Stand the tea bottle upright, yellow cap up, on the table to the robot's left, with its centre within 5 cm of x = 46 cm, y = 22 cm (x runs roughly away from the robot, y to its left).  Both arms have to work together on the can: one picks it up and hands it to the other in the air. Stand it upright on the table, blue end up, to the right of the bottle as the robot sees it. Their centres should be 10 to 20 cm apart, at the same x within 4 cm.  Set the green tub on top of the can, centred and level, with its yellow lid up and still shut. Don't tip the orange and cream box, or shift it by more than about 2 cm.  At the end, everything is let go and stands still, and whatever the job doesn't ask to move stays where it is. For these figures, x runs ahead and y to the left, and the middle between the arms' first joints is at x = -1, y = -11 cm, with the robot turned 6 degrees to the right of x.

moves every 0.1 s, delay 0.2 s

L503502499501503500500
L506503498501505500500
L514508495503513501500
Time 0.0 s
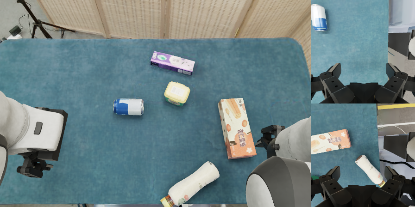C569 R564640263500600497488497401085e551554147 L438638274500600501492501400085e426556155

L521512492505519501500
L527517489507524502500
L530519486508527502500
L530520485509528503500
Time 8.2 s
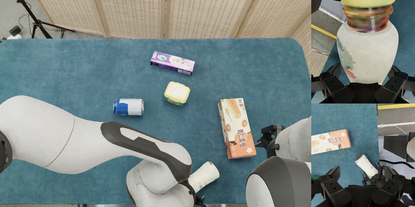C569 R564640263500600497488497401085e551554147 L534710254542587526447500585085e423585262

L502497506500499499460
L502497506500499499460
L502497503499499499460
L502497502499499499460
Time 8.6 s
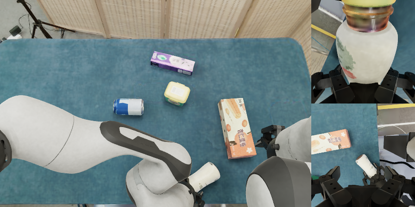C569 R564640263500600497488497401085e551554147 L534710255542587527447499585061e423586262

L501497502499499499460
L501497502499499499460
L501497502500499499460
L501497502
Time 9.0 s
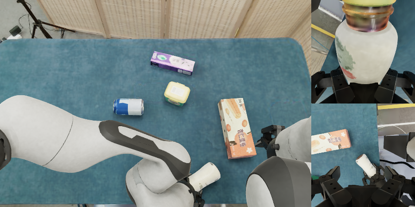C569 R564640263500600497488497401085e551554147 L535710255542587527447500585056e422587263

L501497501
L501497501
L501497501
L501497500
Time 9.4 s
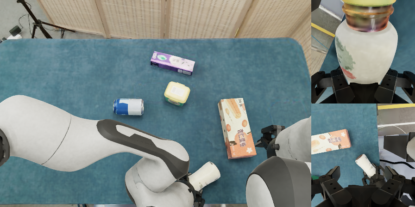C569 R564640263500600497488497401085e551554147 L535710255542587527446501584056e420588263

L501497500
L501497500
L501497500
L500498500
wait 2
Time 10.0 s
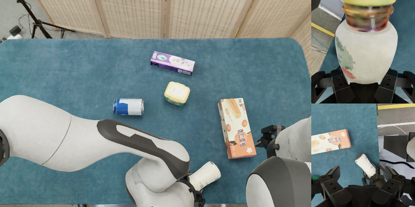C569 R564640263500600497488497401085e551554147 L535710256543586527446500584056e420588263

hold
L498491501499500501490
L496484501
L492470501496498501490e483478483
L487460501494497501490e476469475
L483460501493496502490
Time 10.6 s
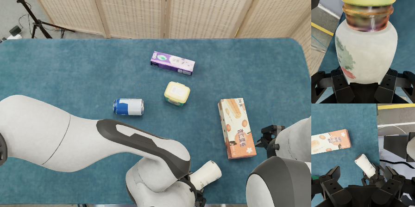C569 R564640263500600497488497401085e551554147 L536707256542586527446500584055e420586262

R496502503 L472465504490494503490
R493503506 L463471507486491504490
R492503506 L466480505487492504490
R481508515 L463484508487491503490
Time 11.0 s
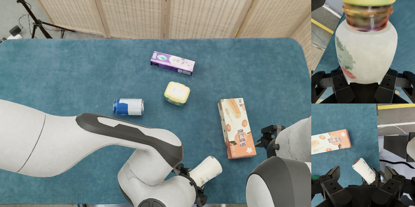C569 R564640263500600497488497401085e551554147 L532696258540589523442505581055e413579256

R470513522500500500500 L462487508485491503490
R466515526 L465488506485491502490
R462517529499500501500 L466488507484490501490
R461518531 L467487507484490501490
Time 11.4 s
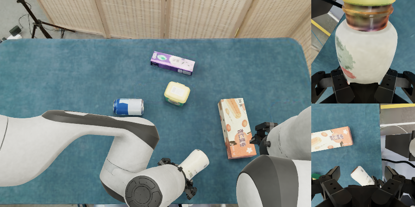C569 R560641266501600498489499401085e551553149 L521691262533593516434511574055e405573247

R460519533499500501500 L467487507484490501490
R470515526 L477490503488493500490
R469515526 L479489502487493499490
R467515527 L478488501485492499490
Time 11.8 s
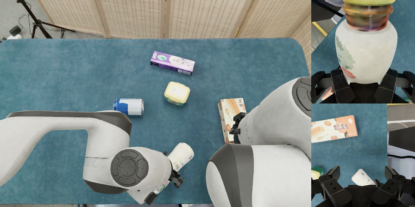C569 R548646274501600499491499400085e552550159 L509688266528596506425517564055e395572240

R462517531499501501500 L475486502483491500490
R469514525 L482487502486493498490
R467516526 L481486504486493498490
R466517527499500501500 L479485506485492498490
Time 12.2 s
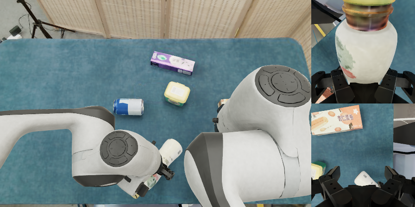C569 R541649280502600499492499400085e551548167 L502687268524597499420520557055e388574237

R462518531 L476483507483491499490
R469515524 L483485506486493497490
R467516526 L482484507486493497490
R466517527 L480484506485492498490
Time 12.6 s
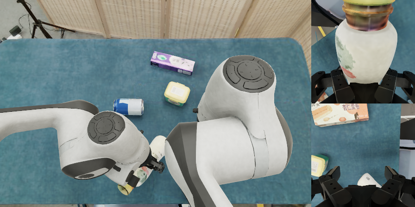C569 R533652286501600499493499400085e551547176 L494685270522597490415524547055e381578233

R462518531500501501500 L476482507483491499490
R470516525 L483484506486493498490
R469517526 L482485507486493497490
R469518528499500499500 L480485506485492497490
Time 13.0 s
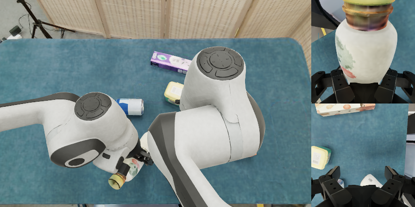C569 R524656293500600499493499400085e550547186 L486682273521596482411527537055e376580230

R465519532 L475485507483491498490
R471516526 L482487505486493497490
R469518528500500499500 L480489506486493497490
R468518529 L479491506484492498490
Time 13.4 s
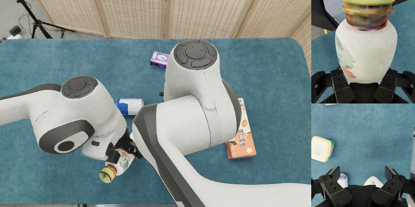C569 R515659299500600499494499400085e549548195 L479680276521594473407528526055e373582228

R464519533500499499500 L474493507482491498490
R471516526 L481494506485493497490
R469518528 L480495507485493497490e494510503
R468519529 L478495506484492497490e495510504
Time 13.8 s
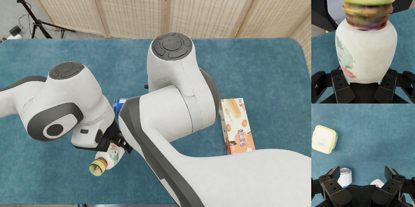C569 R507662306500600499495499400085e547550205 L471678279521591465405527515055e371583226

R463520532500500500500 L474495507482491498490
R470517526 L480496505485493497490
R469521527 L477496507485493498490
R469525528 L475495507483492498490
